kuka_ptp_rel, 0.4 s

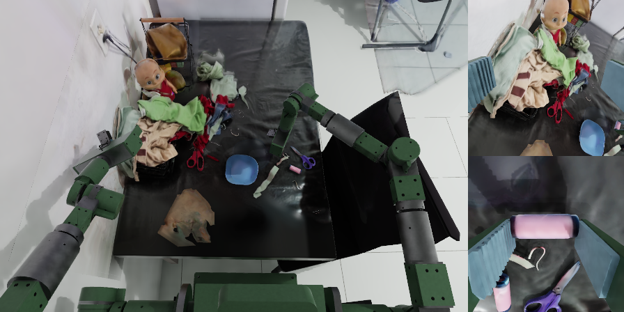R joints 4 91 -13 -46 102 83 -21, 594 -114 35, 1 0 -100, 92 -39 1, 50. L joints 93 -88 -90 -123 -157 1 -49, 460 368 350, 79 0 -61, 28 -89 36, 86. Camera 48 49 1105, 43 1 -90, 2 -100 0

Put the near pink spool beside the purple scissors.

R: PTP_REL {A1 -0.45, A2 0.16, A3 -0.06, A4 0.04, A5 -0.14, A6 -0.31, A7 0.27}
R: GRIP(7.3)
